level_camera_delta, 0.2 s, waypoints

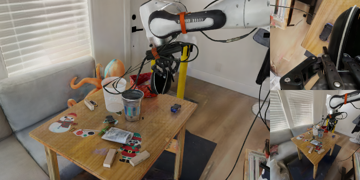R 162 463 924, 33 94 -7, -94 34 8, 18. Camera 620, 0 49 87, 100 0 0

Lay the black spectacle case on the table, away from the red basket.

R500510430493512499483
